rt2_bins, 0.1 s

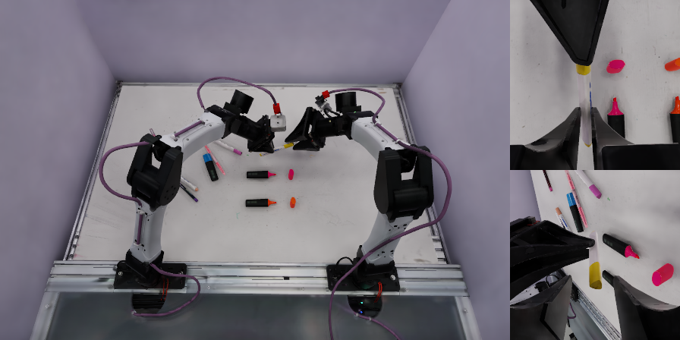R 384 -112 142, 25 79 -56, -1 -58 -82, 46. L 380 -46 112, -1 -81 -58, -100 1 1, 11. Camera -157 2 954, 48 1 -88, 1 -100 0

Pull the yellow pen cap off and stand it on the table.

0 128 128 128 128 128 128 123 128 128 128 128 128 128 255
